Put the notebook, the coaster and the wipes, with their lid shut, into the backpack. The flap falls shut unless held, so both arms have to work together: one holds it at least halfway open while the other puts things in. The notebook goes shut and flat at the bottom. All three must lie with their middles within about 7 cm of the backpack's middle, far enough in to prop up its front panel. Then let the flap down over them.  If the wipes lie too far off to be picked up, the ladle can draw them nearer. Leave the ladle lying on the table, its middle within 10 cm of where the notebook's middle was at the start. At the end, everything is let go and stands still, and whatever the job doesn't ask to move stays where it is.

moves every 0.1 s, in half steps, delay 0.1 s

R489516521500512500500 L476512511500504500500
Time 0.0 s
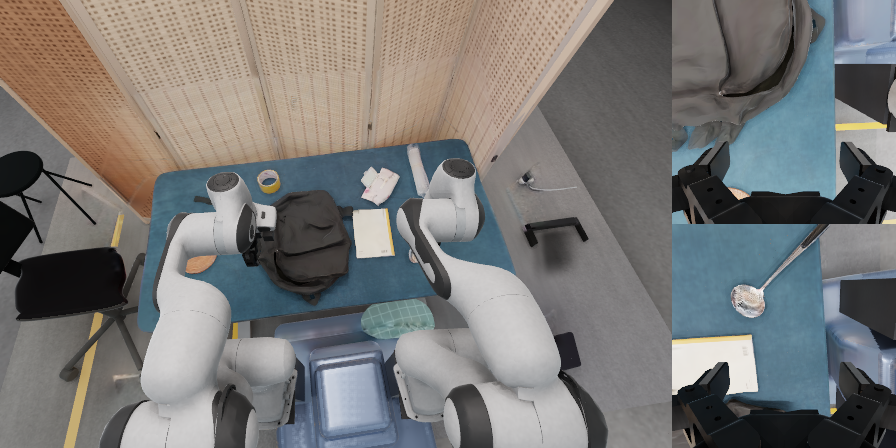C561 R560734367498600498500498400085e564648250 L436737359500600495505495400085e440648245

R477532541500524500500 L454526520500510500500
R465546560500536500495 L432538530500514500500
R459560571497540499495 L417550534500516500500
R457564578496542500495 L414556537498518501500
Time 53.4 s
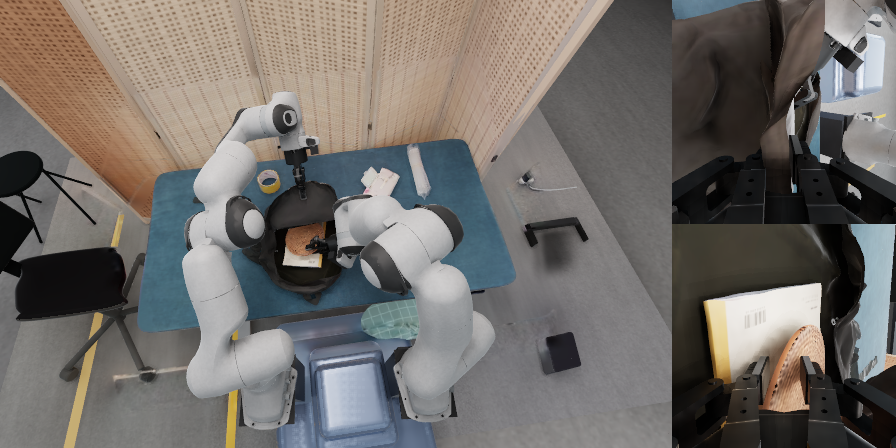C561 R469796387422561513440421510026e534658325 L466751417513573433506432427009e428683350

R504500494
hold
hold
hold
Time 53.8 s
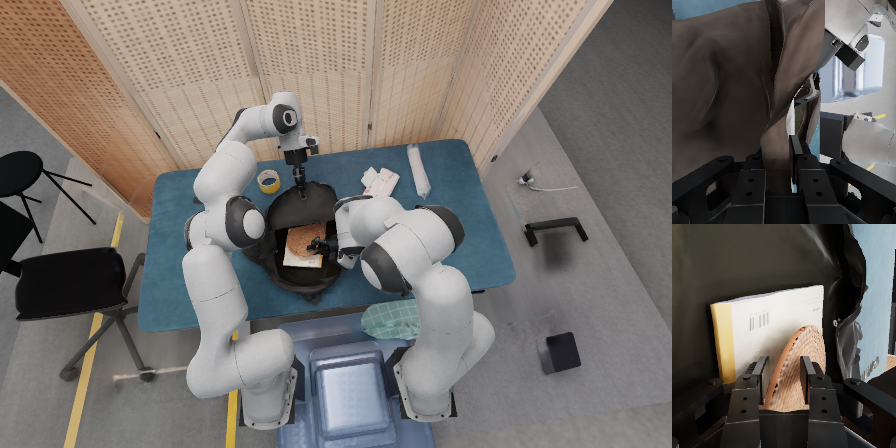C561 R470796386422562513439421510026e534657325 L466751417513573433506432427009e428683350

hold
R512496498
R528494496
R542482492
R552472491
R557448491
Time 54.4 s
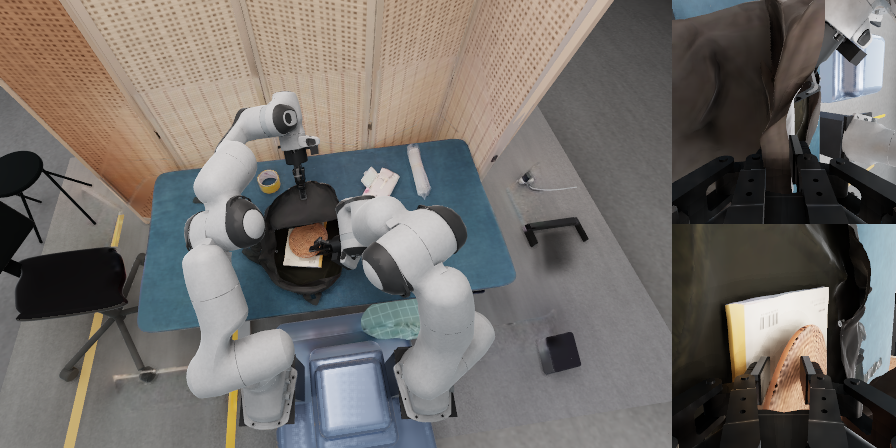C561 R473796385423563512438422510026e536656323 L466751417513573433506432427009e428683350

R555426494
R557412498501502504500
R558406501501500502500
R568416504500500496500
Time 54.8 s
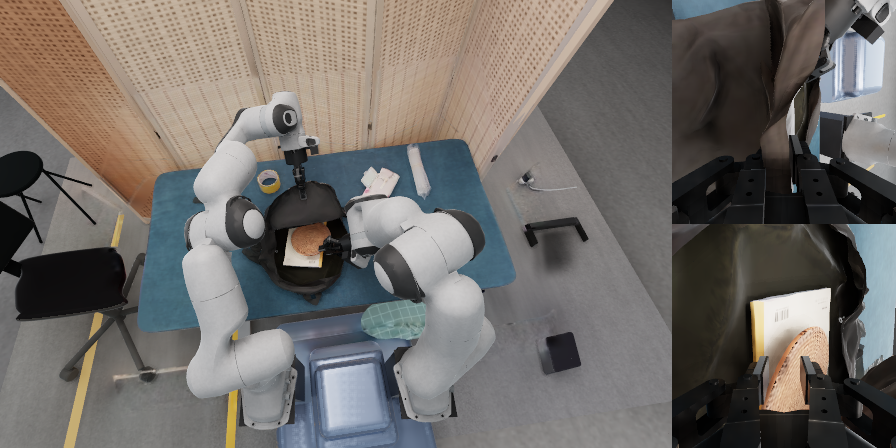C561 R481792384424565511436424510026e540652320 L466751417513573433506432427009e428683350

R578428507500498489500
R587442510500498483500
R590450511501498480500
R590456513500496478500
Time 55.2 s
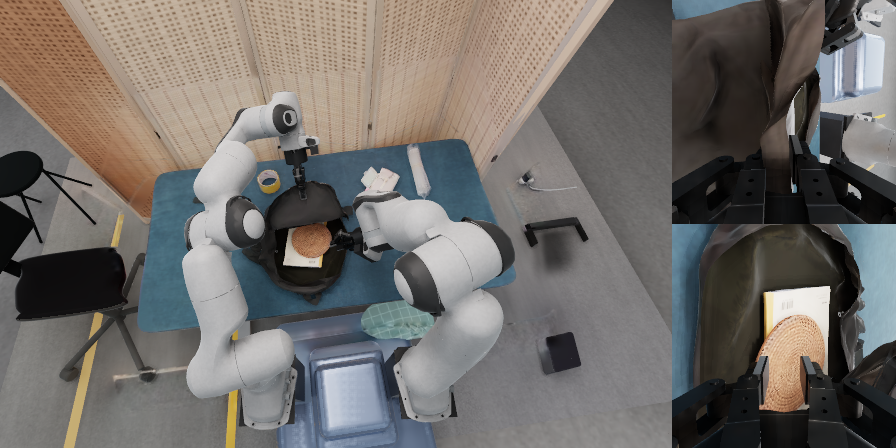C561 R494782384429570508430429509026e550646310 L466751417513573433506432427009e428683350

R589458515500496478500
R584460517500494478500
R581464521503492480500
R569468525505488479500
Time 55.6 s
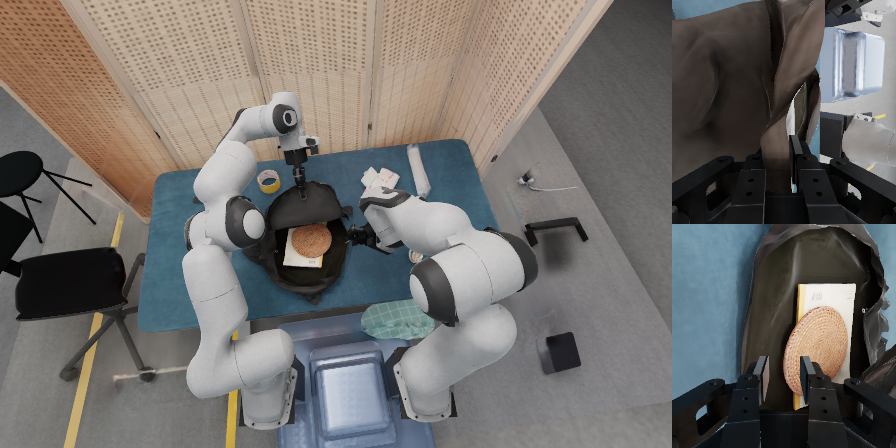C561 R508777386439579505422438507026e556643305 L466751417513573433506432427009e428683350

R563472530505484481500
R552478536507478480500
R542482544508474482500
R531486552508468482500
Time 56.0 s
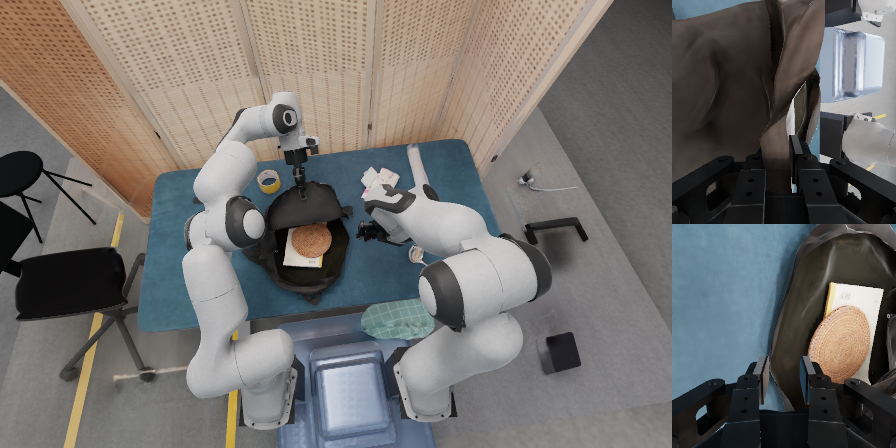C561 R518774389448586502414448497026e559642302 L466751417513573433506432427009e428683350

R522490558508464482500
R514498563507458485500
R507506570506454483500
R504514573506450483500
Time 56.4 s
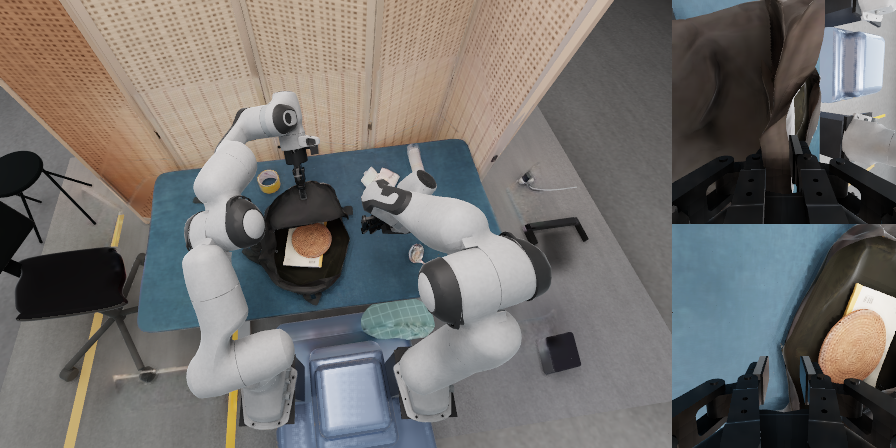C561 R521772395458591499411459479026e559643304 L466751417514573433506432427009e428683350

R505518575508448482500
R503518576509446484500
R501518575507446485500
R498518574506446483500
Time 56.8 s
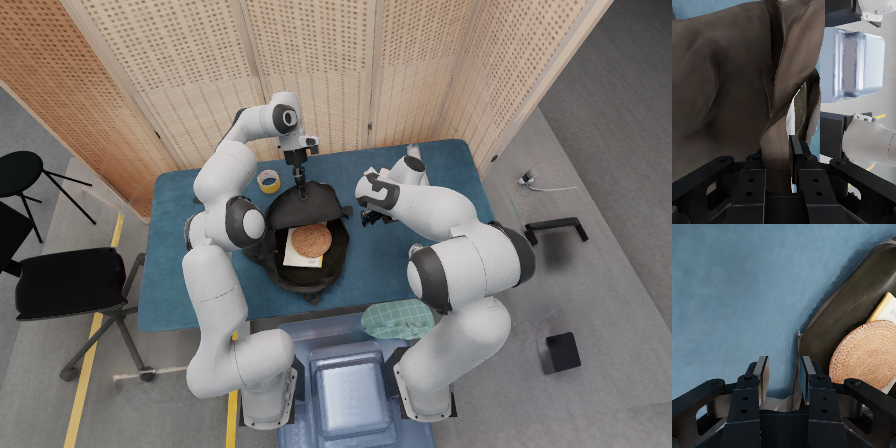C561 R523772403469595496415470456026e555645310 L466751417514573433506432427009e428683350

R498516574506446483500
R496516574507444485505
R496516574507444485505
R496518574505444485500
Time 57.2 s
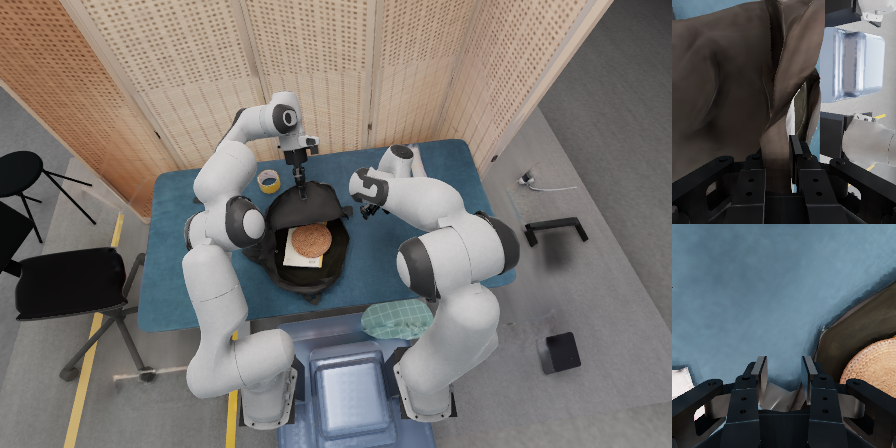C561 R524773412479598495427482434029e551648316 L466751417514573433506432427009e428683350

R496518572505444485500
R496518572504444488500
R496518572504444488500
R498518574503444490500
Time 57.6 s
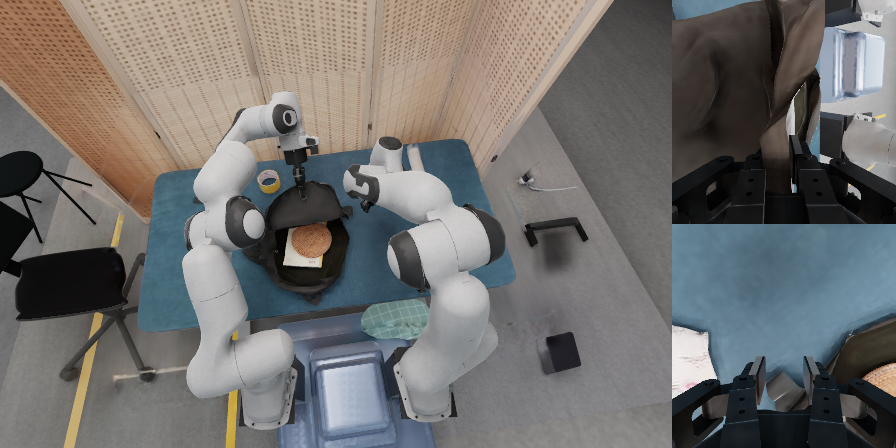C561 R524774421489599497445491417031e548651322 L466751417514573433506432427009e428683350

R498518574503442490500
R500518573501442491500
R501518575501442491500
R501518575500444494505
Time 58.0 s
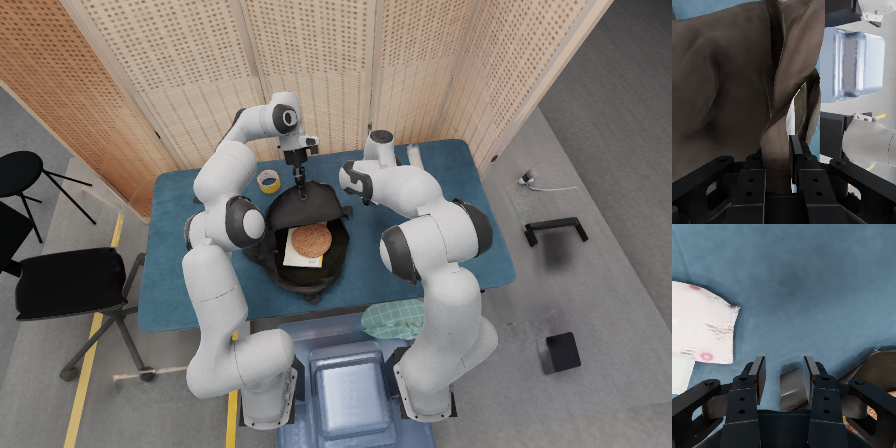C561 R524775430495600500469498405031e545655327 L466751417514573433506432427009e428683350

R503518576498444494505
R503520576499442496500
R503520576497442497500
R503520576495442498500
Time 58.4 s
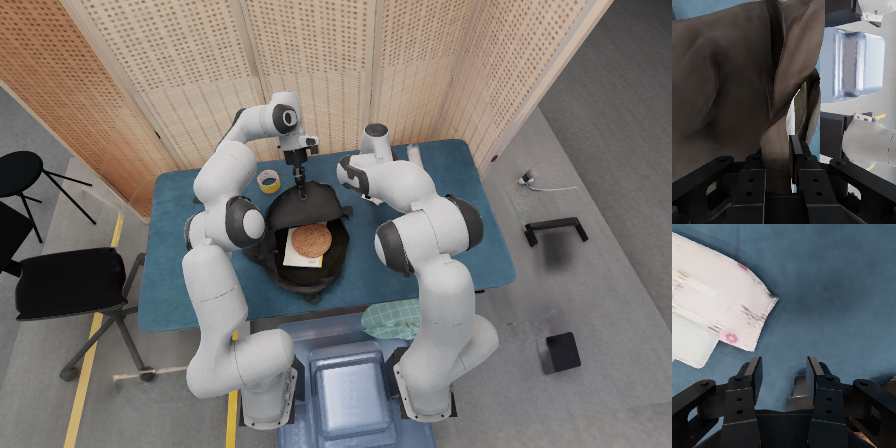C561 R524776439499600502496502400036e543659333 L466751417514573433506432427009e428683350

R501520577495442498500
R502520578496442500506
R500520579494440500506
R501522577494440500505
